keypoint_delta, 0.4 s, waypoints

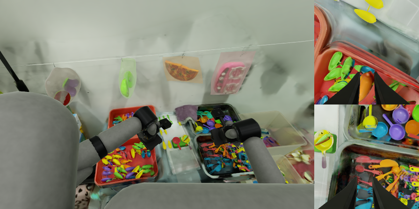R 259 611 389, -13 89 44, 96 1 27, 21. L -28 631 360, 10 99 11, 61 2 -79, 19. Base. Camera 739, 0 71 70, 100 1 0

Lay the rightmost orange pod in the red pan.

R500500500495500498504500501 L602516557496499524482500493 B500500500
